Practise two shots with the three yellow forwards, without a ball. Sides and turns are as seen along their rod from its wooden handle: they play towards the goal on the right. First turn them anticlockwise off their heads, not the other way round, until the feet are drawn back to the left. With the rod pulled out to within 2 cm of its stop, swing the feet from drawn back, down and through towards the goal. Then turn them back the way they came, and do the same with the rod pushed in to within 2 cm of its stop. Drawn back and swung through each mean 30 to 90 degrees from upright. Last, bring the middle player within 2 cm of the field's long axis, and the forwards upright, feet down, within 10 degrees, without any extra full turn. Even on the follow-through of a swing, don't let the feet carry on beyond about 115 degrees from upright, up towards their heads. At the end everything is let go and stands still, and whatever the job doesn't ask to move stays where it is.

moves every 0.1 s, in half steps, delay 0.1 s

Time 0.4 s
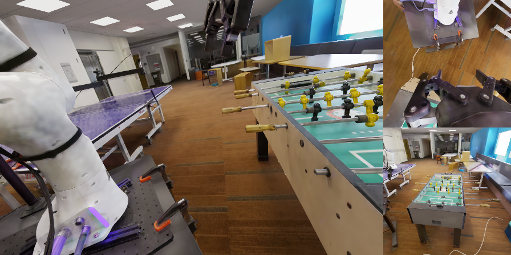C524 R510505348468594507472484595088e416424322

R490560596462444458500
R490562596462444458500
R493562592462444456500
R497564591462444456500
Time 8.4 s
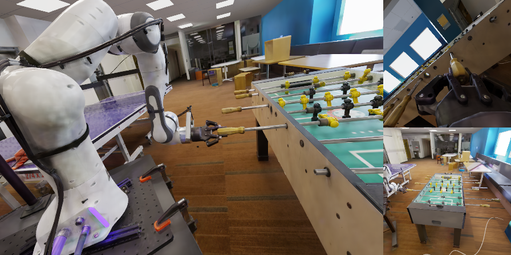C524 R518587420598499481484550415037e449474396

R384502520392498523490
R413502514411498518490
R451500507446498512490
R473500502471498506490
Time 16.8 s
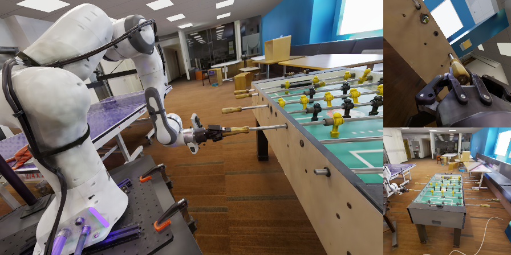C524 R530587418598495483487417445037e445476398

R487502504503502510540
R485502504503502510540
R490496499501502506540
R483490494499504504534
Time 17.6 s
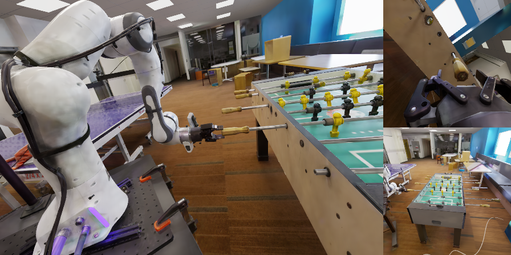C524 R521589421599502483492418443088e442474398

R381486509497502495500
R404484507495502493500
R431484500497502493500
R467484491497502493500
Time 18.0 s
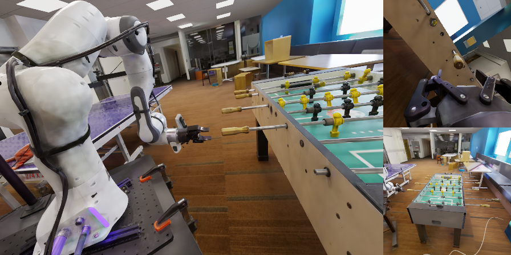C524 R506589424599503483493418443088e437473400

R490486484497504493500
R501486482497504493500
R503486482497504493500
R503486482497504493500
R503486482497504493500
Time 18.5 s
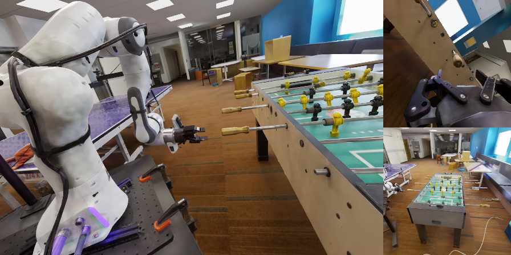C524 R503589425599503483493418444088e436473400

R502488486499504494500
R501492492
R500496498
hold
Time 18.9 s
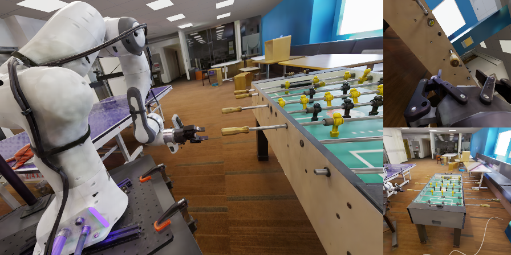C524 R504588423598500481490417445088e435473400

hold
hold
hold
hold
hold
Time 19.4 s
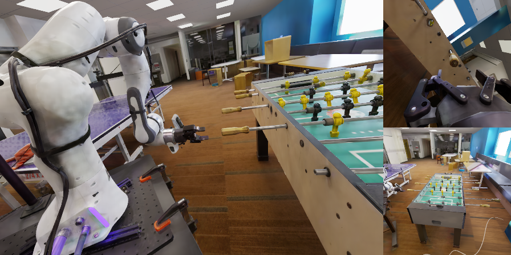C524 R504587423598500482489418444088e435473400

hold
hold
hold
hold
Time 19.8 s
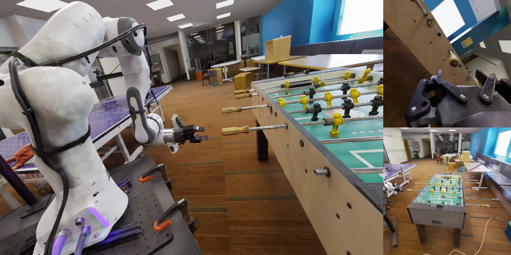C524 R503587423598500482489418444088e435473400

hold
hold
hold
hold
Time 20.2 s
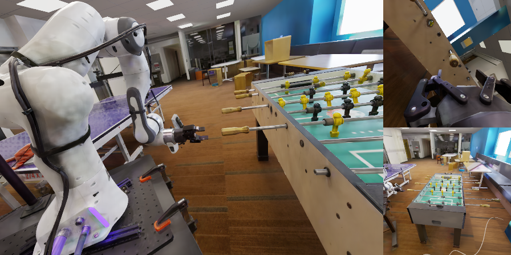C524 R504587423598500482489418444088e435473400

hold
hold
hold
hold
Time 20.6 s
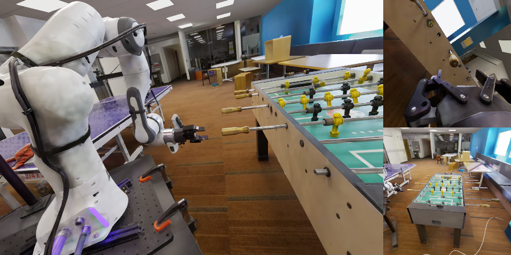C524 R504587423598500482489418444088e435473400

hold
hold
hold
hold
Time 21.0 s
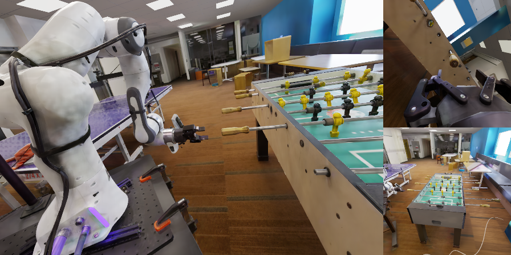C524 R504587423598500482489418444088e435473400

done
